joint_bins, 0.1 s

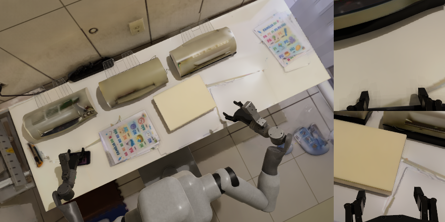R joints -52 30 79 -126 28 45 70, 257 -440 213, 76 28 -58, 36 -93 2, 72. L joints 35 53 -23 -106 -45 28 -20, 416 412 17, 76 -23 -61, -30 -95 0, 72. Camera 224 -78 1301, 14 -6 -99, -42 -91 0

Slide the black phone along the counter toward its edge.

128 128 128 128 128 128 128 255 139 124 118 125 130 125 123 255
